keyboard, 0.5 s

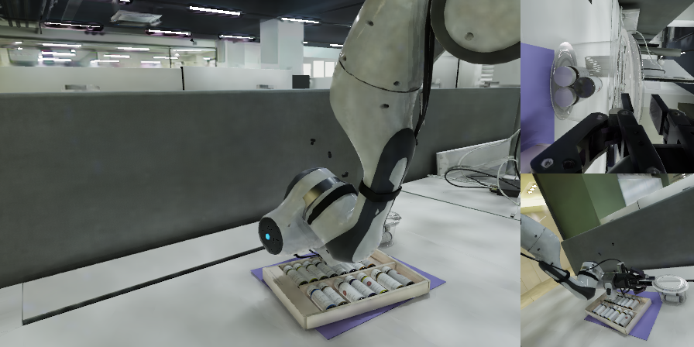R 255 299 809, 70 15 70, 11 -99 10, 19. Camera 393, 0 23 97, 100 2 0

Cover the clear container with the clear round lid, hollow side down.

> a31 r17 s31 z32
